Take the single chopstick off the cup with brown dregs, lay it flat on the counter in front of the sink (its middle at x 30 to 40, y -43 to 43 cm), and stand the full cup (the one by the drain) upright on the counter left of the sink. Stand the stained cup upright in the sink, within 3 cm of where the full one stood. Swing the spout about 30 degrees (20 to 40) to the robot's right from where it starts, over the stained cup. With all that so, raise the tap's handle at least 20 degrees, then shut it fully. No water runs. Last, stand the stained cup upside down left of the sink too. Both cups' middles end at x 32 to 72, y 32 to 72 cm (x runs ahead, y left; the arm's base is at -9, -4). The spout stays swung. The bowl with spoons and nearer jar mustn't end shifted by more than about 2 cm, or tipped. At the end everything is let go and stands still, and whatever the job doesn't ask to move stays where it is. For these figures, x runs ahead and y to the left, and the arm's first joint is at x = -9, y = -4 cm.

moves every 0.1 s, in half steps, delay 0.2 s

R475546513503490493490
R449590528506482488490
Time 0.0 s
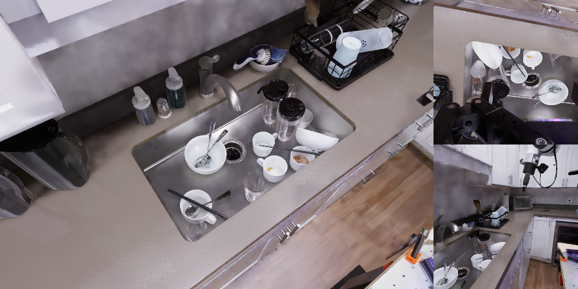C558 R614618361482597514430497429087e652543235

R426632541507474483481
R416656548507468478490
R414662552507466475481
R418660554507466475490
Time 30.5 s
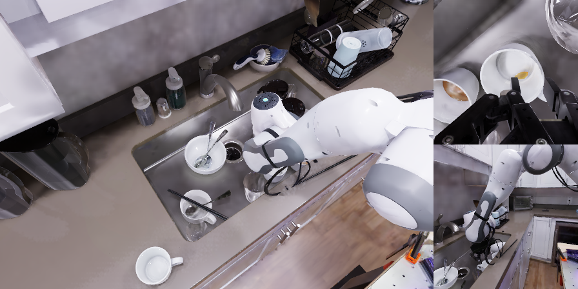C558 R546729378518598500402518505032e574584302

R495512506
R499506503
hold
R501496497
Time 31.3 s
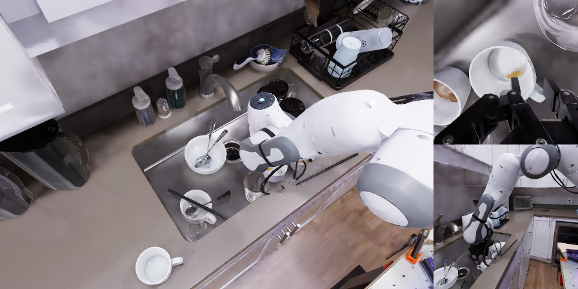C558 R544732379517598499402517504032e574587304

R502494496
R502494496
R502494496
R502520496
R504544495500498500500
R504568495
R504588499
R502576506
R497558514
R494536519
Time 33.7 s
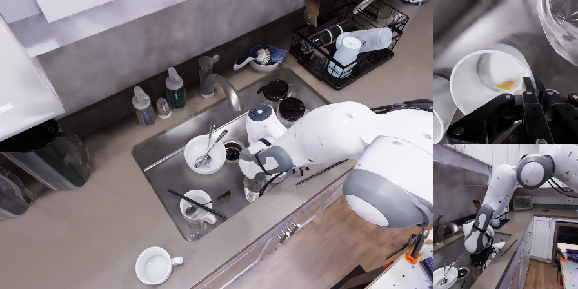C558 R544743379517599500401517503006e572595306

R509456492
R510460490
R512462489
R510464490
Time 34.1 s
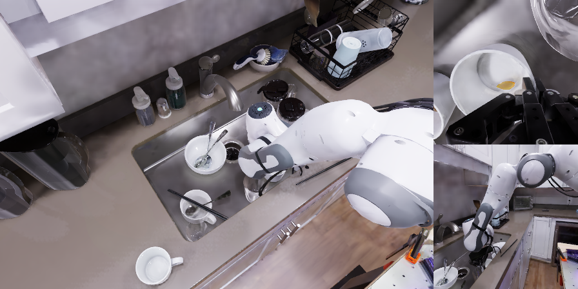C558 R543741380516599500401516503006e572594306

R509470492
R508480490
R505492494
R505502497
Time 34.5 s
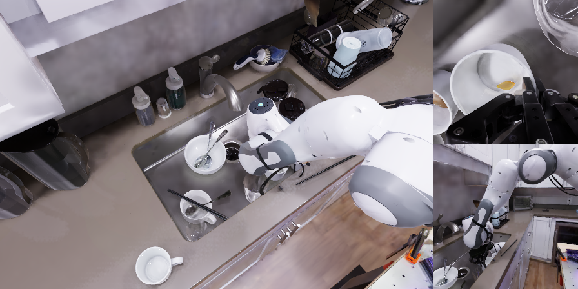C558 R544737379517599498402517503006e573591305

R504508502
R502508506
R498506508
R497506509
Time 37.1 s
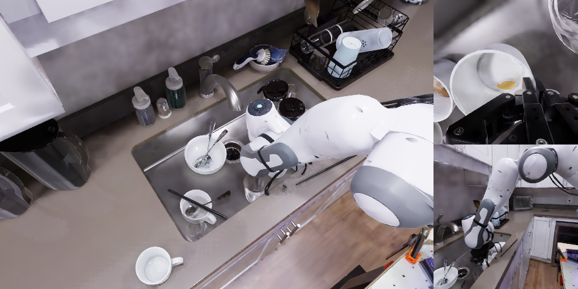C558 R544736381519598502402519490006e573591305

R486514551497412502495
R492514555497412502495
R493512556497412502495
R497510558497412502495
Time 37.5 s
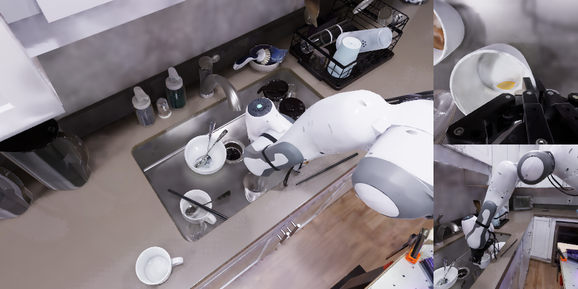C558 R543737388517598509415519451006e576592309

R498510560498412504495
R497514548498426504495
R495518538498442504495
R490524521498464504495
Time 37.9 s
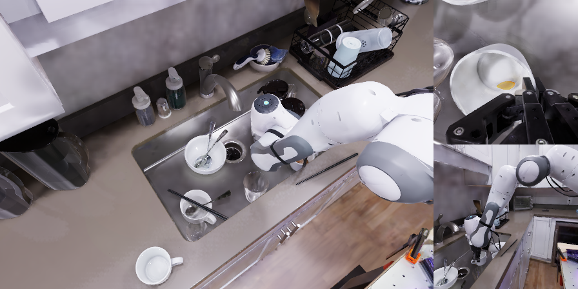C558 R544738396512598515444519420006e581595314

R487528509499478503495
R484532501499486503495
R483532500499490503495
R486524500499492503495
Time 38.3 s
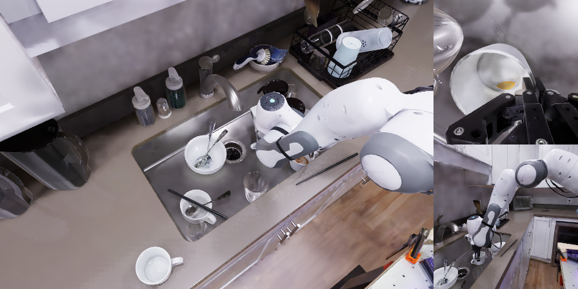C558 R545741400509598516458518411006e584597318

R487516502499492503495
R488508504499492503495
R488502504499492503495
R490500502499492503495
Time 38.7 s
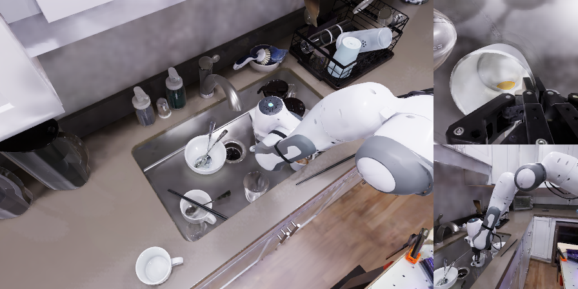C558 R545744400509598515458518411006e584600319

R490502500499494503495
R492502498499496503529
R494500499498498501529
R497500499498498501528
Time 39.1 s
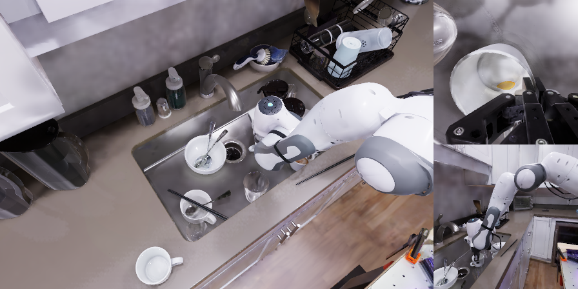C558 R544744400508598516460518410006e584601319

R501502497498500501516
R502504496
R503506493
R503506493
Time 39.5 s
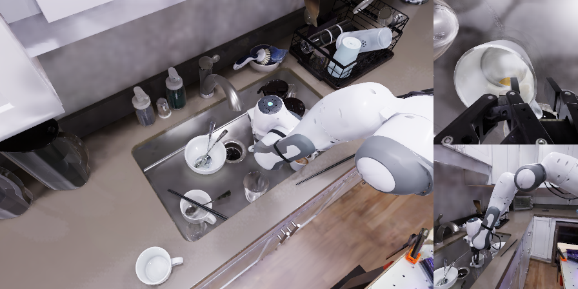C558 R543744401507598516462518409034e584601319

R503506493
R503504493
R501504494
R501502494
R501500497
hold
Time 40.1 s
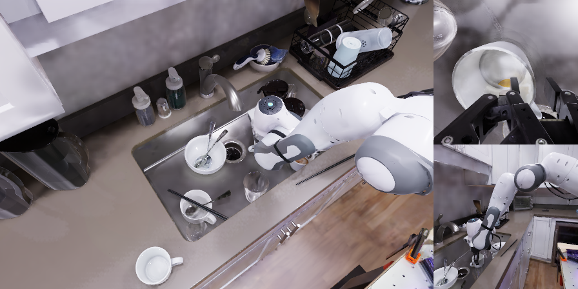C558 R543744401507598516461517409034e584601319

hold
hold
R502450499
R502400499
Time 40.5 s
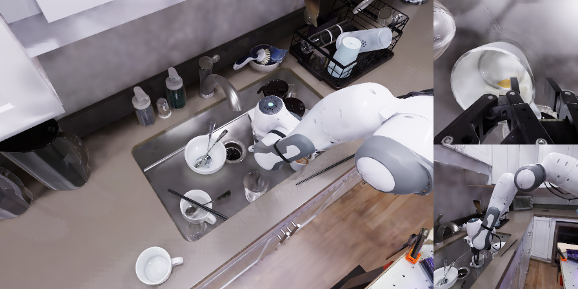C558 R543744400507599515461517410034e584601319

R489370474502504503500
R483354441503510508500
R469368392505518514506
R459390356508526519506
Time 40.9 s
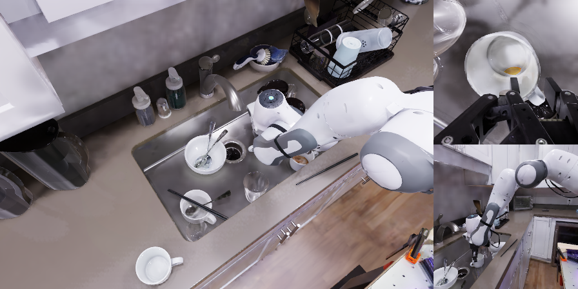C558 R541736402505598517460518410034e584595317

R451408337511530524510
R452420336514532524500
R452414363514534524506
R448406393513534523500
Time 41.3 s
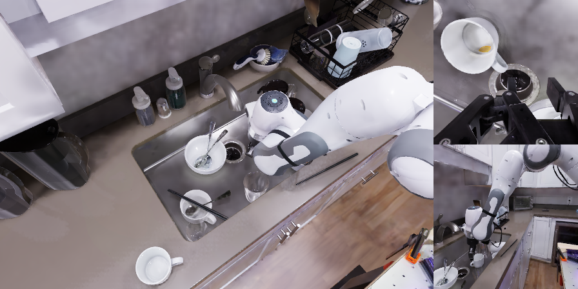C558 R531721386496598521450516415042e583579307

R436388442513532523500
R425378479513530523500
R415370510511528524500
R409370527511528524500
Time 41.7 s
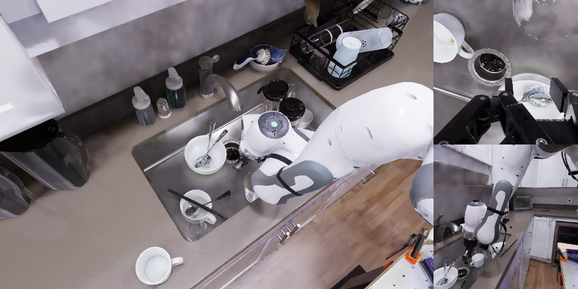C558 R519710372488595529437515424046e579570294

R401372537510528522500
R396376540510528522500
R393378542509528520500
R393380542509528520500
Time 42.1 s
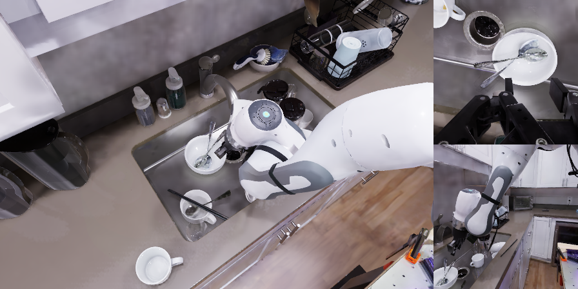C558 R505692375480591536427511432046e579565287

R418390561511528519500
R444398580512528521500
R484416611512528521500
R513430635512528521500
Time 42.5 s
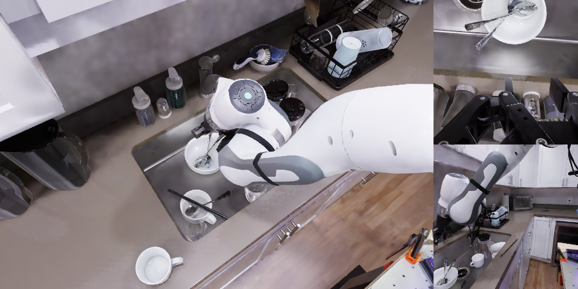C558 R490675382475587543419505441046e578565284

R527460610509522513500
R529482577507514510500
R521500541505508507500
R514506520503504505500
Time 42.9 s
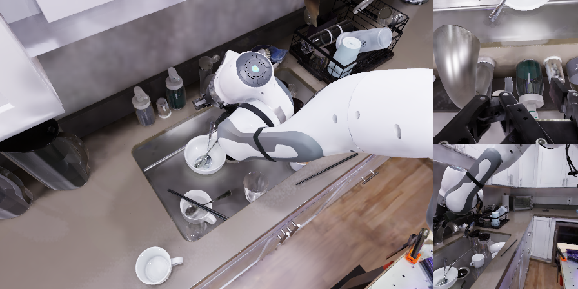C558 R493665397473583549413501450046e579565287

R521504512502496503500
R535502512502490503500
R547498516502486503500
R559492515501484502500
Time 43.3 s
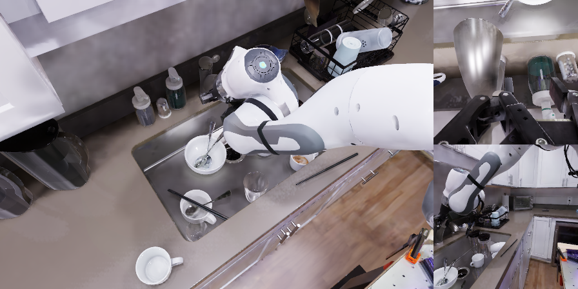C558 R497666402473582551413501452046e580566290

R564486512499482503500
R563480507499480503500
R561476507499480503500
R559478508499480503500
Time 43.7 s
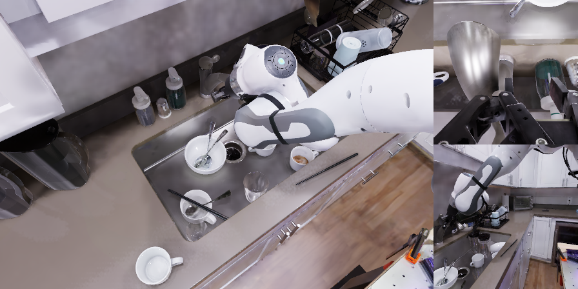C558 R504668407468581549417501445046e586565296

R556480510501480502500
R555482513501480502500
R539484507501486502500
R525484497501492502500
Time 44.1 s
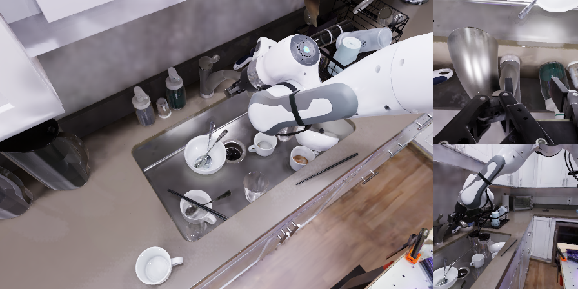C558 R512667411463582544423500436046e595563302

R512486489
R502486482
R487464470509508506500
R475442461517518510500
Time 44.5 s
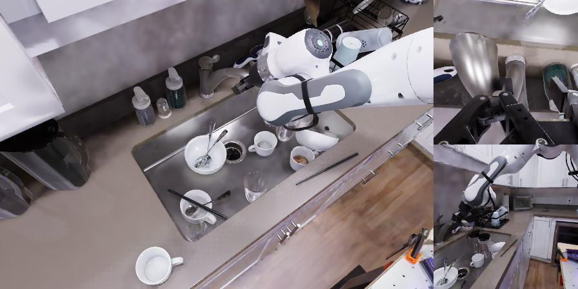C558 R516667413461581543426500433046e600563305

R470432460519526514500
R465432463520528515500
R469442490517526515500
R476456519515524514500
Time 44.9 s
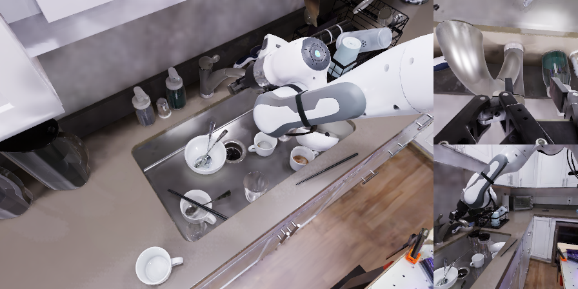C558 R512661410460576552422502438046e596561299

R482468544514522513500
R480478562515520511500
R470484572516520513500
R457486576518518512500
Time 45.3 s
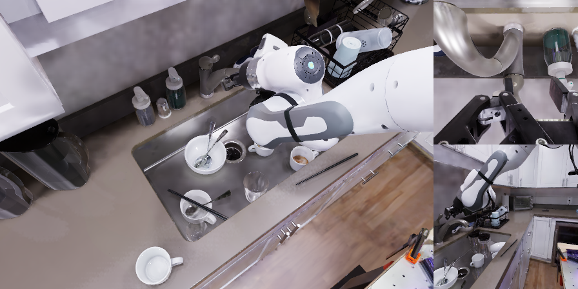C558 R509654410462570561416501446046e588561292

R458492558514514510500
R462494541510508508500
R469494526506504505500
R478490518505504504500
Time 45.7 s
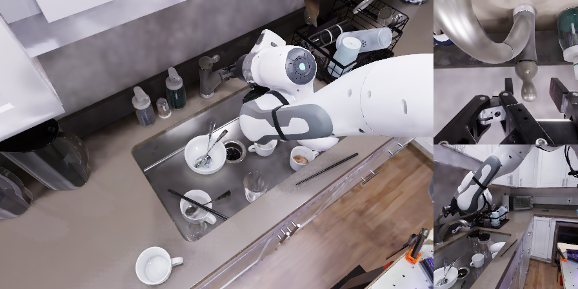C558 R507653418464565567412501452046e583565292

R483488514505504504500
R485490513505504504500
R485496510
R487502506
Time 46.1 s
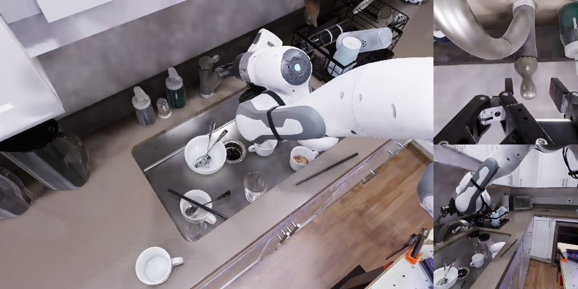C558 R506652420464563569412500453046e581567293

R492504506
R498502504
hold
R503498501
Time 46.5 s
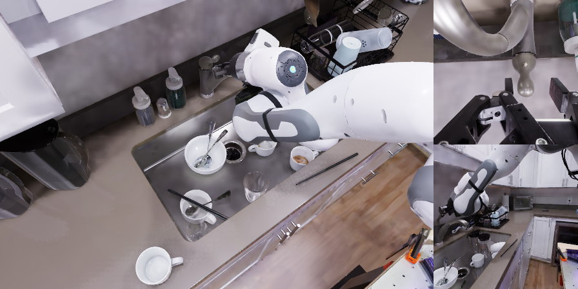C558 R504652421464562570411500454046e579569292

R503496498
R502498496
R502498496
R502498496
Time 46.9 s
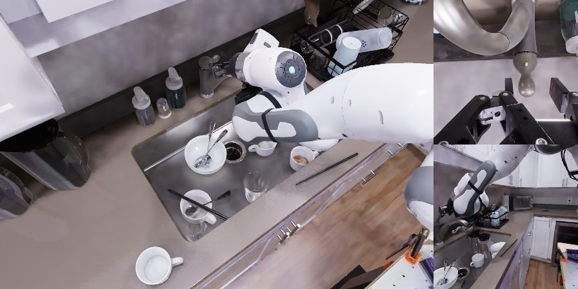C558 R504652421464561570411500454046e579569293

R502498496
R502498496
R502498496
R492516510498500501484
R482536527498500501484
R474554543498500501467
R465568558500500500481
R467560557499500498483
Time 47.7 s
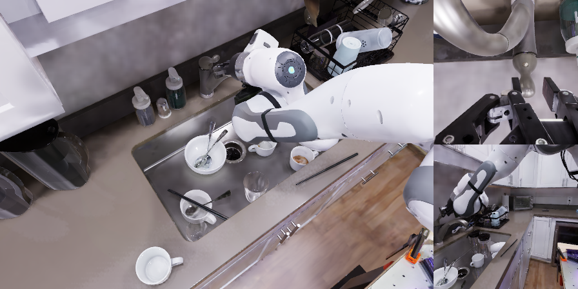C558 R503653422464562570411500454030e578571294

R471544549
R471516547
R471492547
R472480551
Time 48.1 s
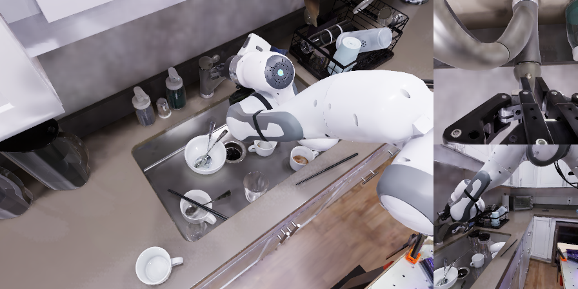C558 R500660428465562570411501455012e576578298

R473478555
R474480557
R472482558
R478488549
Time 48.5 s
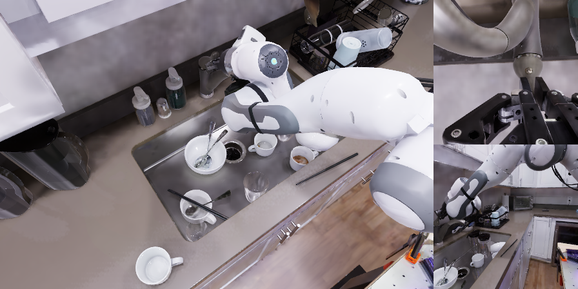C558 R497657432465563569411501455012e575581300

R483494539
R486500529
R490502524
R492502520
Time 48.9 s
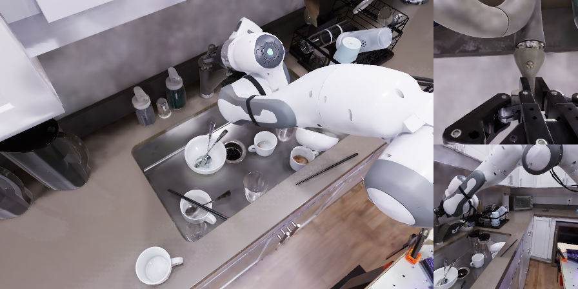C558 R495655436465563569411500455012e575583303

R493502517
R495502513
R498502508
R501500504
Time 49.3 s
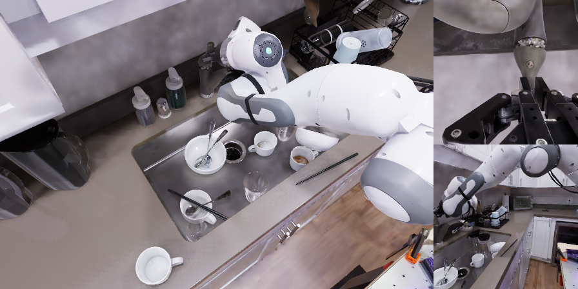C558 R494656438464562570411500454012e575585304

hold
R504498499
R506498498
R506498498
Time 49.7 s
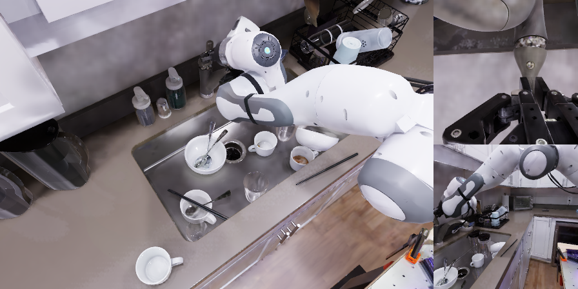C558 R494656439464562570411500454012e575587305

R506498498
R506498498
R506498498
R506498498
R506498498
R507502493500500500536
R509506489500500500536
R507502493500500500535
R500498493500500500522
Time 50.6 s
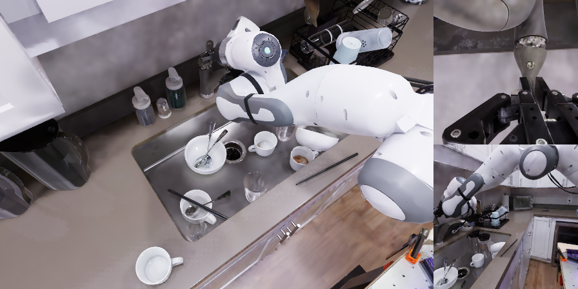C558 R494656439464562570411500454019e575587305

R482480510500498500509
R466462528
R455448548
R448444562
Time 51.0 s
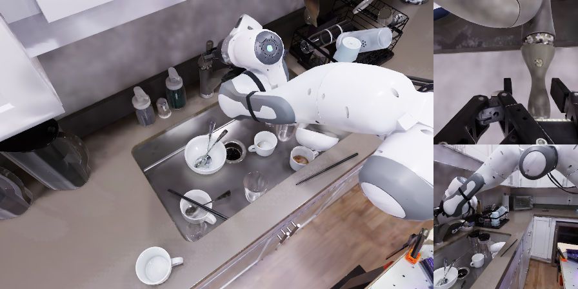C558 R495654441465562570411500455048e576587306

R453468547
R459494528
R464516511
R466524497
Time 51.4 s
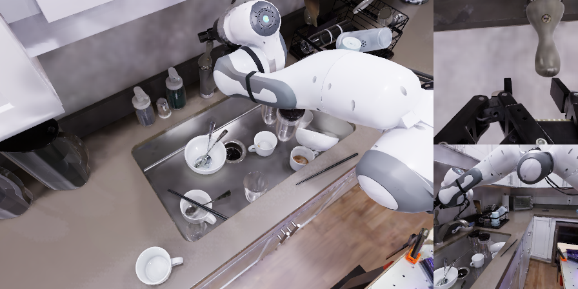C558 R493644449466563570410500455048e578591309

R468520493
R473514492
R478510493
R487506495
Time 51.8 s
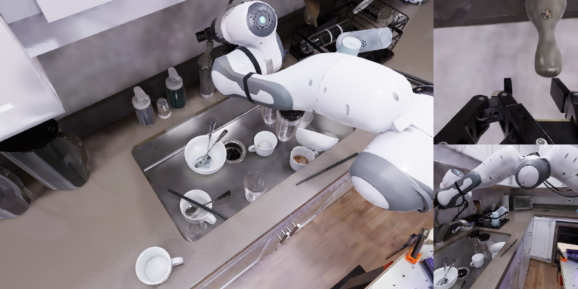C558 R491645450465562570411500455048e577595311

R493504497
hold
hold
hold
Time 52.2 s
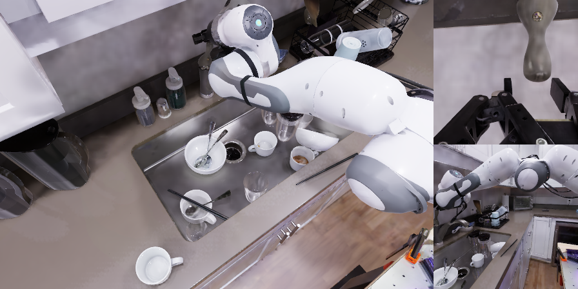C558 R488646450464562570411500454048e577597311

hold
R502506503500500500464
R501512509500500500464
R507522500500500500465
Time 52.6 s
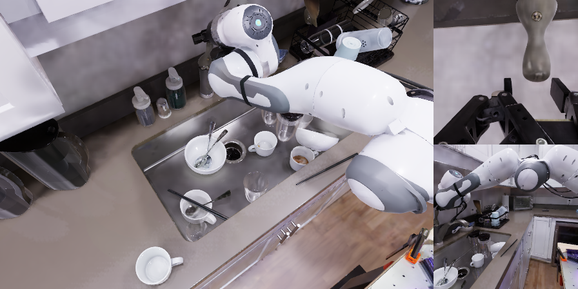C558 R488647450464562570411500454047e577597312

R512530492500500500481
R516528477
R521524464
R529526451
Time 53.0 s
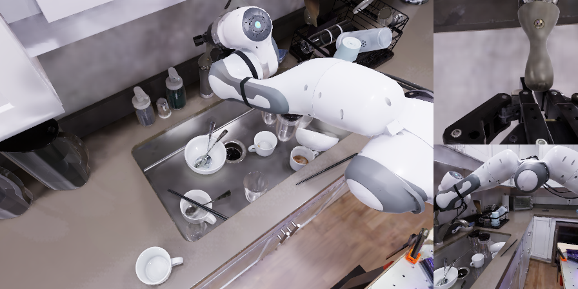C558 R489649450464562570411500454012e576597312

R534528437
R541530426492502496500
R544530419492502496500
R539528427492500496500
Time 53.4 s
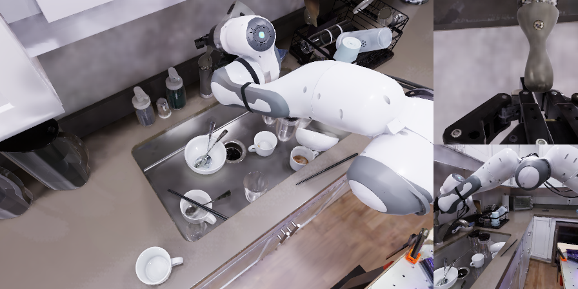C558 R490649448463559572411500454012e576594310

R534526437492500496500
R530522448492500496500
R527518455495500496500
R525514459495500496500
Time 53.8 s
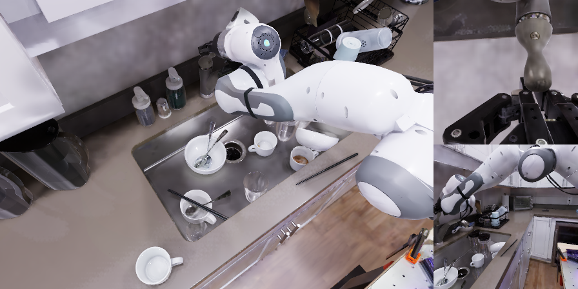C558 R492651443463560571411500454012e576588306

R524514461
R524512464
R521510466
R520510469
